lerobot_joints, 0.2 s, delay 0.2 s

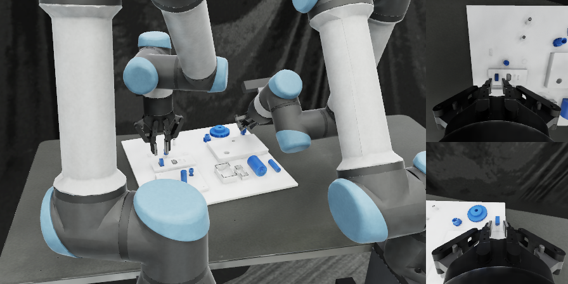R joints -175 -56 128 -206 -86 -3, 591 -50 51, 69 12 -71, 17 -99 0, 26. L joints -199 -79 124 -135 -90 -28, 477 223 68, 0 0 -100, 14 -99 0, 24. Camera -603 313 661, 86 -19 -47, -21 -98 0
{"right_j1.pos": -175.0, "right_j2.pos": -56.4, "right_j3.pos": 127.7, "right_j4.pos": -206.1, "right_j5.pos": -86.3, "right_j6.pos": -3.4, "right_grip.pos": 31, "left_j1.pos": -199.2, "left_j2.pos": -78.8, "left_j3.pos": 123.8, "left_j4.pos": -134.9, "left_j5.pos": -90.2, "left_j6.pos": -27.8, "left_grip.pos": 28}

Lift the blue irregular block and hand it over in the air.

{"right_j1.pos": -175.0, "right_j2.pos": -53.6, "right_j3.pos": 126.8, "right_j4.pos": -208.1, "right_j5.pos": -86.3, "right_j6.pos": -3.4, "right_grip.pos": 31, "left_j1.pos": -199.2, "left_j2.pos": -78.8, "left_j3.pos": 123.8, "left_j4.pos": -134.9, "left_j5.pos": -90.2, "left_j6.pos": -27.8, "left_grip.pos": 29}
